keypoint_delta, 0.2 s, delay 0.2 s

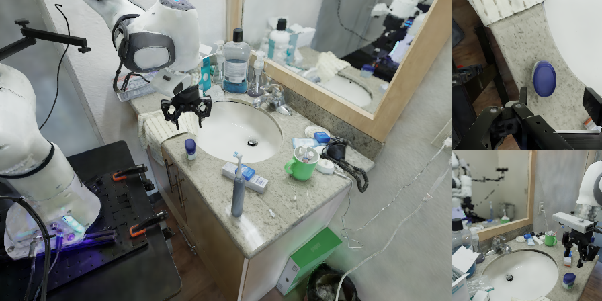R -104 473 596, -2 99 11, 98 0 20, 64. Camera 606, 1 70 72, 100 -2 0

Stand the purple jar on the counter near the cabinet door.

R499499499506499502497499500
